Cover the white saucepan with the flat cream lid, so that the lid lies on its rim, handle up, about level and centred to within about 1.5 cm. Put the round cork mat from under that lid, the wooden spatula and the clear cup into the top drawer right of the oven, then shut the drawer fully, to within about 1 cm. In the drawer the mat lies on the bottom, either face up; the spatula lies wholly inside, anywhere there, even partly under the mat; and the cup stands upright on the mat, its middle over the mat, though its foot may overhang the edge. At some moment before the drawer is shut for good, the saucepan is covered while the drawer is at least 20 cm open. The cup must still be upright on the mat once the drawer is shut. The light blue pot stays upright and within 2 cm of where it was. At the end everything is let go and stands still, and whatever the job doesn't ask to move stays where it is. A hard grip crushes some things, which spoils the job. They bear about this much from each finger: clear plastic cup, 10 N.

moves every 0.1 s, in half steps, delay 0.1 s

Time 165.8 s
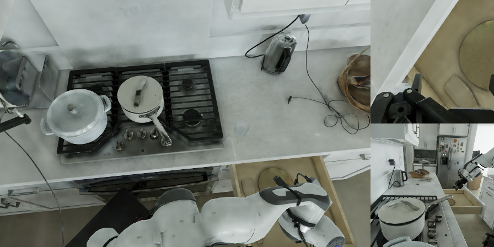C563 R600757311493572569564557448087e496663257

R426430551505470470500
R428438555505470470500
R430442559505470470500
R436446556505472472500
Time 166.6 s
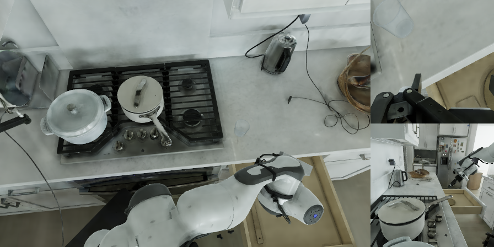C563 R584747330493572569589536472087e483653258

R434446563505470470500
R438446558505472472500
R436446562505470470500
R438448560505472472500
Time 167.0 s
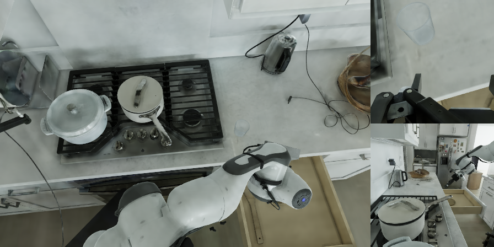C563 R577744341493572569596524486087e479651258

R442450554505474472500
R455456536505480480500
R463464529505482482500
R471472523505484484500
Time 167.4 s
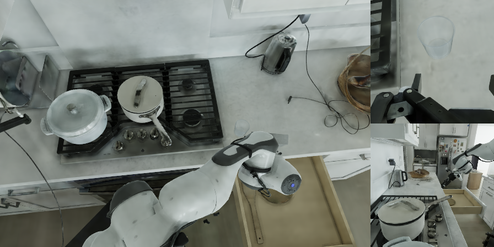C563 R571741350493571570599513497087e476650259

R477476523505484484500
R477476523505486486500
R481476523504488488500
R483478521504490490500
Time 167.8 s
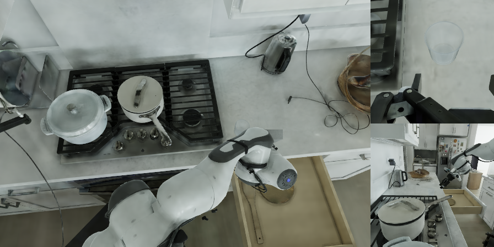C563 R569741353493572570600507503087e475650260

R485478519504492490500
R487480520504492492500
R489480520504492492500
R491480516504494494500
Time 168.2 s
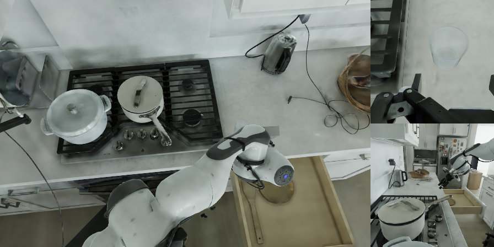C563 R567741356493572569600503507087e474650260

R496480512504496494500
R498478508504496496500
R498478508
R498476506
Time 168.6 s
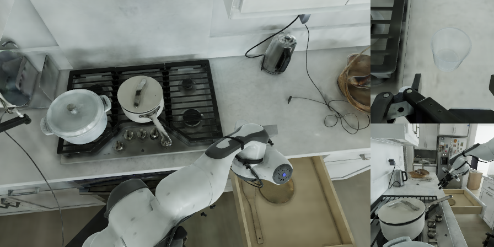C563 R567742357493572569600501509087e474650261

R498476506
R498476506
R496478506
R494482504
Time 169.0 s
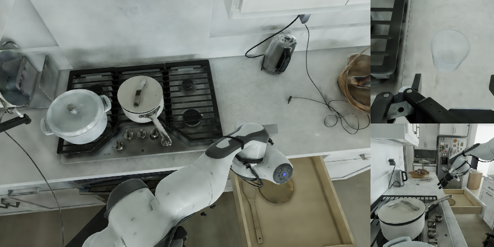C563 R567740358493571570600500510087e474650261

R494488500
R494494498
R494500498
R494502496
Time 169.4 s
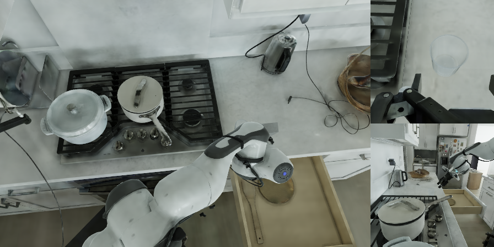C563 R567738359494571571600499510087e474649260

R494504496
R496504496
R498504496
R498502496
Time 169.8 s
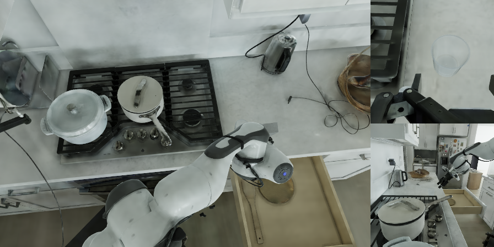C563 R566739358493570571599500510087e474649260

hold
hold
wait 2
R499524514
R501552530
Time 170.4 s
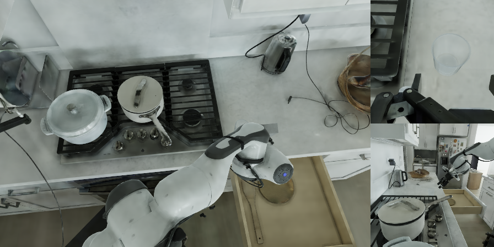C563 R566739358493570571599500510087e474649260

R501550528
R509568538
R516572543
R521560539496504496500
